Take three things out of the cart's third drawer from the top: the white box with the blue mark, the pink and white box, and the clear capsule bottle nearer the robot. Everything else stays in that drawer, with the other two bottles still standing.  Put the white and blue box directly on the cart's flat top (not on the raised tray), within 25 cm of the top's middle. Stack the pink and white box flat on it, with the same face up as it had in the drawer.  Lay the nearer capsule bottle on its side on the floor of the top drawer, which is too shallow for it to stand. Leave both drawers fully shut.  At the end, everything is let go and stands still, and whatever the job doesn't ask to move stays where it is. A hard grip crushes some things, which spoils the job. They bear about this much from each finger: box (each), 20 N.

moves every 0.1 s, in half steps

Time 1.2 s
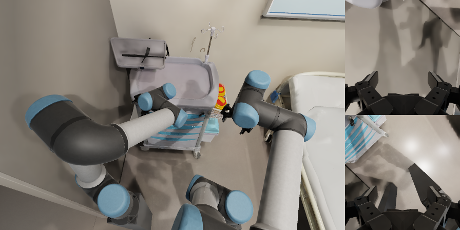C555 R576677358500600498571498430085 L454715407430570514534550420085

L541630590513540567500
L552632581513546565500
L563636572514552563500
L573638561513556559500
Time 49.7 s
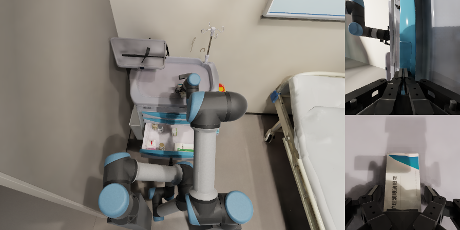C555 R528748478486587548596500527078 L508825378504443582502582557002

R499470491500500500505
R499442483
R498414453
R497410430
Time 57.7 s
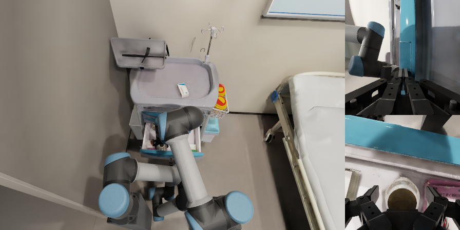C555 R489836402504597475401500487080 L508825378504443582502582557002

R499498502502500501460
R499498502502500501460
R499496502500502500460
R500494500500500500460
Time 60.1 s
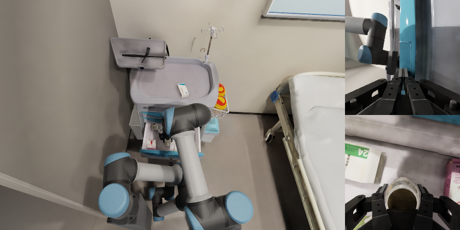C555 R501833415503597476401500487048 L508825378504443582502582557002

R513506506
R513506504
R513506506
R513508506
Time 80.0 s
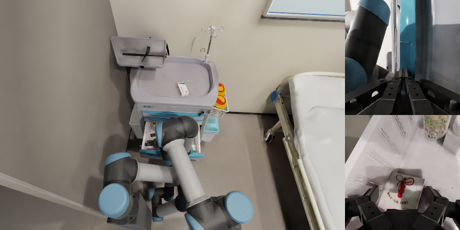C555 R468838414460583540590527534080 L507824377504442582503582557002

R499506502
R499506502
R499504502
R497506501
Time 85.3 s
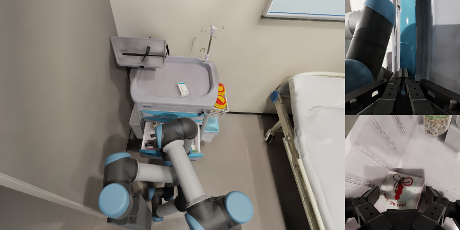C555 R467842415460583540590527534080 L507824377504442582503582557002

hold
hold
hold
hold
R500502500
hold
hold
hold
hold
hold
R500502500
hold
hold
hold
hold
R500502500
hold
hold
hold
hold
hold
R503500499
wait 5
R504500499
R506500500
R506500500
R500500500
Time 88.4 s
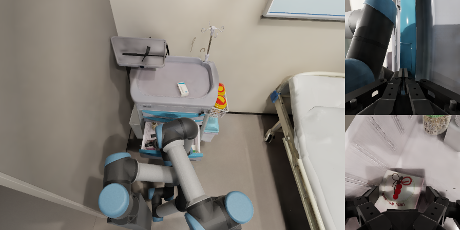C555 R468842415460583540590527534080 L507824377504442582503582557002

hold
R500498500
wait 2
R504498501
R506498500501500496500
R506496500
R506496500
R506498502499500497500
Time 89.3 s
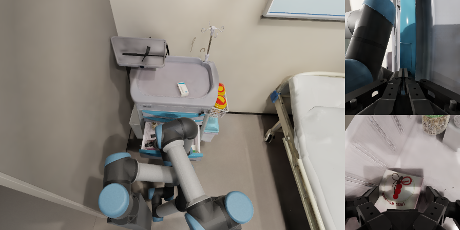C555 R468842415462583540591525534081 L507824377504442582503582557002

R506498502
R508496502499500496500
R508496502
R507496504
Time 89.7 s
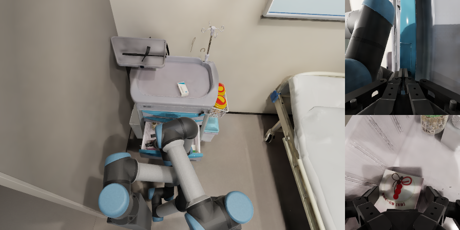C555 R469842415463584540591524534081 L507824377504442582503582557002

R507496504501500496500
R510496503
R510496503
R506496502
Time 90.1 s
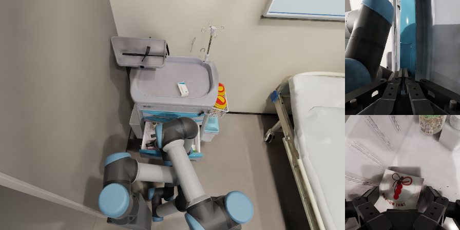C555 R470842415464584540591523534081 L507824377504442582503582557002

R503496503
R503496503
R503496505
R503496505
R501496504
R501496503
R503496503
R505496504
R505496504
R507496504
R507496504
R509496505
R509494505
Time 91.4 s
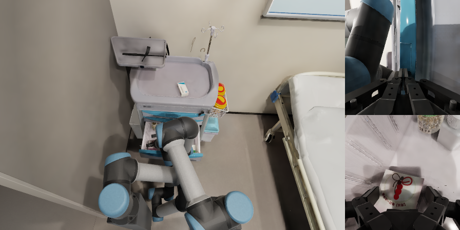C555 R471842415464584540591523534081 L507824377504442582503582557002

R509494505
R507494504
R507496504
R509496505
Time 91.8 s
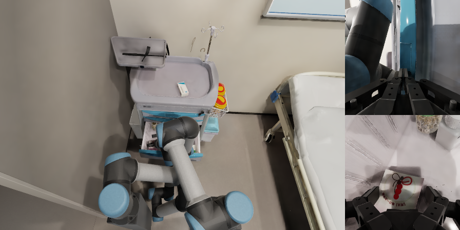C555 R472842415464584540591523534081 L507824377504442582503582557002

R509496505
R509496505
R509496505
R509496505
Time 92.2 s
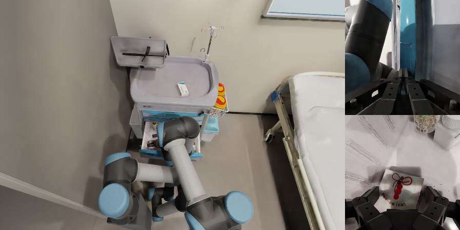C555 R473842415464584540591523534081 L507824377504442582503582557002

R509496505
R509496505
R509494505
R509494505
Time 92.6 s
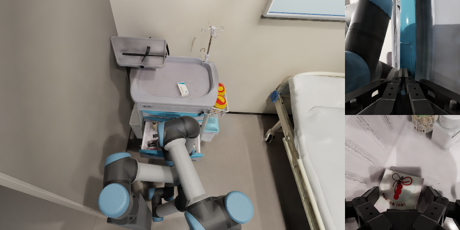C555 R474842415464584540591523534081 L507824377504442582503582557002

R509494505
R509496505
R509496505
R507496504
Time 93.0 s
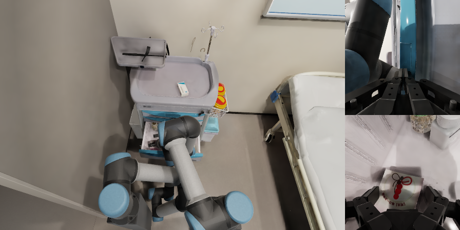C555 R475842415464584540591523534081 L507824377504442582503582557002

R509494505
R509494505
R509494505
R509494505
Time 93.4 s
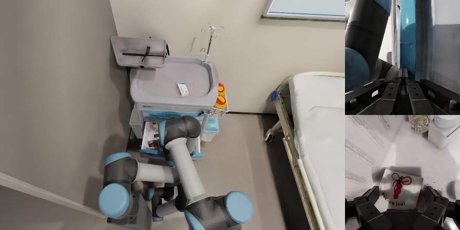C555 R476842415464584540591523534081 L507824377504442582503582557002

R507494504
R505494504499502497500
R503492505495504496500
R503490505494504494500
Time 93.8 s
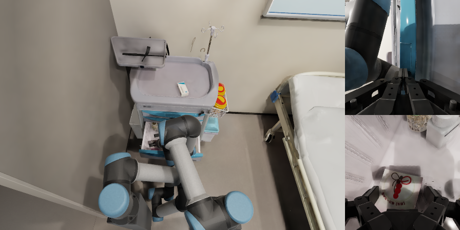C555 R476842415466586539592522533081 L507824377504442582503582557002

R501488503494504494500
R501490503497502497500
R499490502492506493500
R497490501487508489500
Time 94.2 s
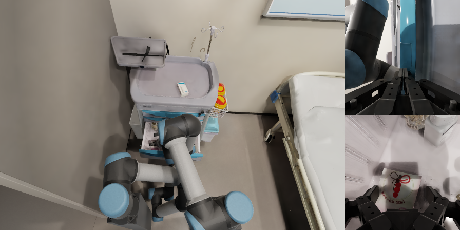C555 R477841414470589535594520529080 L507824377504442582503582557002

R497488501480512485500
R497488503488508492500
R497488503490506493500
R495488503490506493500
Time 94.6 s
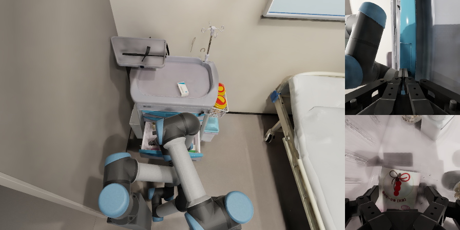C555 R477841414477593528596517523080 L507824377504442582503582557002

R496488501485508489500
R495488503487508489500
R495488503488506492500
R495488503492506493500
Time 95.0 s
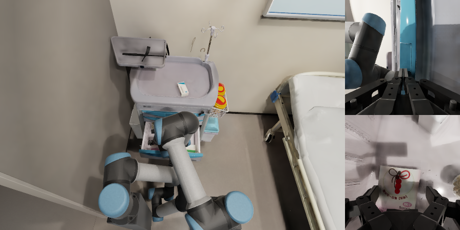C555 R477841412485597519598512517080 L507824377504442582503582557002

R495486503492506493500
R495488503492506493500
R495486503492506493500
R493488502492506493500
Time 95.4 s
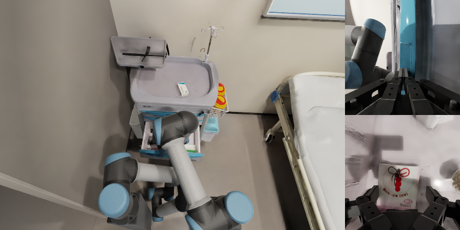C555 R477841411490599513599508512080 L507824377504442582503582557002

R494488505495504494500
R494488505495504496500
R495488503495504496500
R493486502491504495500
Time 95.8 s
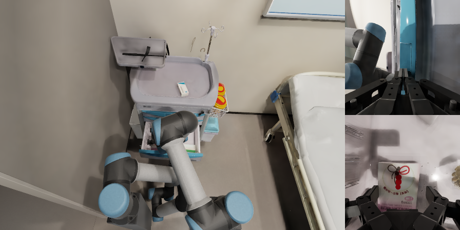C555 R477840410494599509599506510080 L507824377504442582503582557002

R493488502492504493500
R495488503492504493500
R495488503494506494500
R494488505493504496500
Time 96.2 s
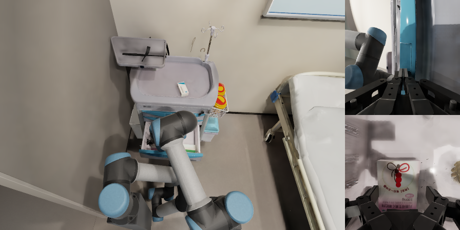C555 R477840409499600502600501506080 L507824377504442582503582557002

R494488505497504497500
R494488506499502497500
R494488506
R494488506
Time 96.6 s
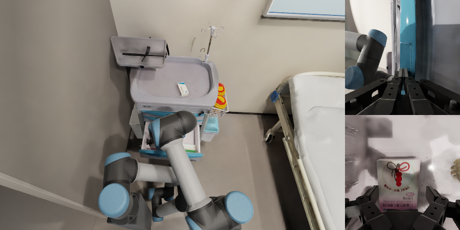C555 R477840409500600499600500505080 L507824377504442582503582557002

R496490507
R496490507
R496492505
R497494503
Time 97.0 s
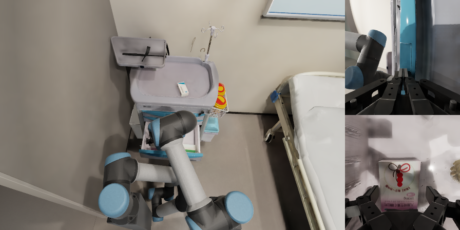C555 R476839410500600500600500505080 L507824377504442582503582557002

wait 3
R500502500
R499504502
R499506502
R498508499498498499500
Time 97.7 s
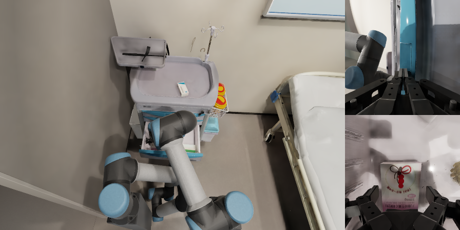C555 R476838411500600501600500505080 L507824377504442582503582557002

R501512496
R501514496
R502514494498498499500
R502514494
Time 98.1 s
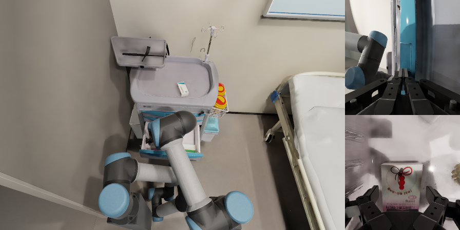C555 R476839411500600500600500506080 L507824377504442582503582557002

R502514494
R504516495
R504516495
R504516493
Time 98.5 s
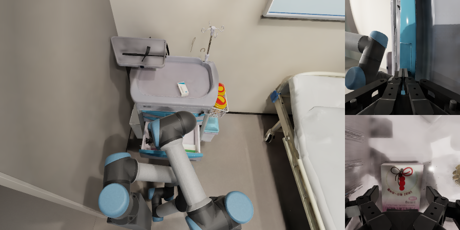C555 R475840411500600500600500507080 L507824377504442582503582557002

R502516492
R502516494
R504516495
R504516495
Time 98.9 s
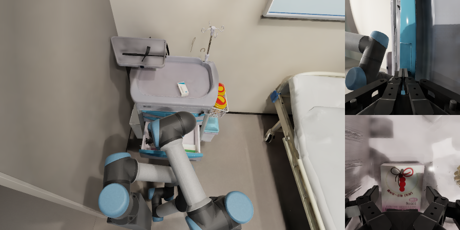C555 R475841411500600500600500507080 L507824377504442582503582557002

R504516493
R504516495
R504516495
R504516495
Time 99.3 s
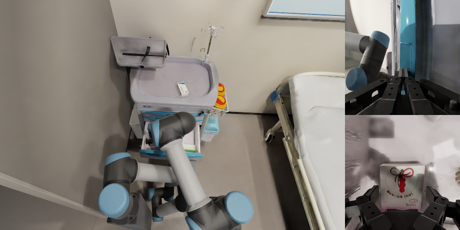C555 R475842411500600500600500507080 L507824377504442582503582557002

R504516495
R504514495
R504514495
R504516495
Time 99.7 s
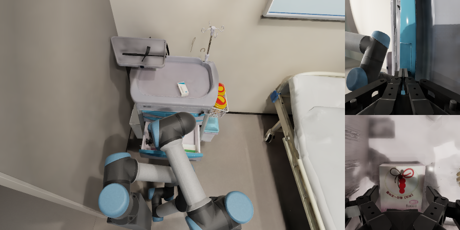C555 R475843411500600500600500507080 L507824377504442582503582557002

R504516495
R504514495
R504510493
R504510495
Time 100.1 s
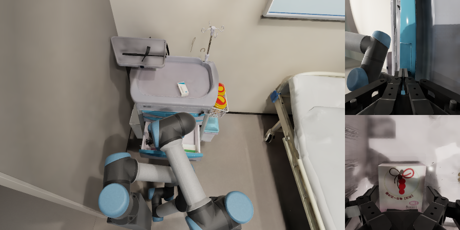C555 R476844410500600500600500507080 L507824377504442582503582557002

R503508497
R503504499
hold
hold
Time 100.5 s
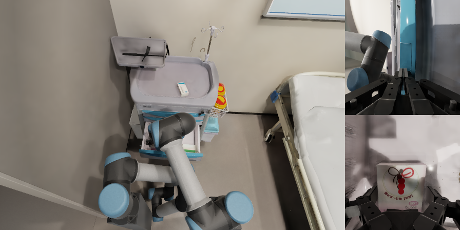C555 R476844410500600500600500507080 L507824377504442582503582557002

hold
hold
R500500500500500500481
R500500500500500500481
R500500500500500500482
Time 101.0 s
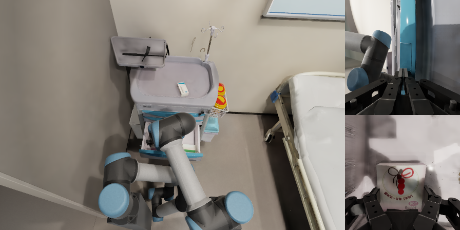C555 R476844410500600500600500507064 L507824377504442582503582557002

hold
hold
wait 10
R500474500
R500446500
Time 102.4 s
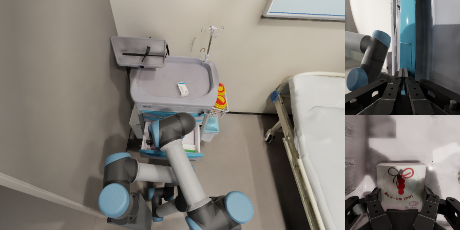C555 R476843410500600499600500507062 L507824377504442582503582557002

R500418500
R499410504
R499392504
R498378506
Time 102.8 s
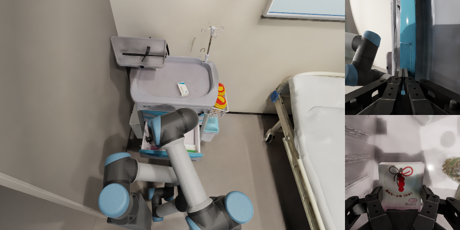C555 R476827409501600499600500507062 L507824377504442582503582557002

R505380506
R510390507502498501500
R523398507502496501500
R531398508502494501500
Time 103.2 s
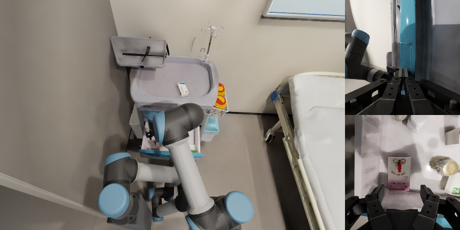C555 R479808410500600500600500508062 L507824377504442582503582557002

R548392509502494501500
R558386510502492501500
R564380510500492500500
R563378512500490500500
